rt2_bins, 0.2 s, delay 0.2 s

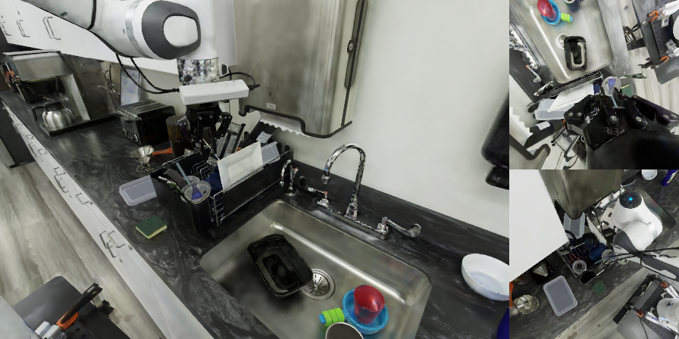R 494 -41 459, -1 1 -100, -83 56 1, 26. Camera 67 -451 742, 72 46 -51, 52 -85 -3

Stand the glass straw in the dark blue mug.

0 130 149 134 128 129 138 180
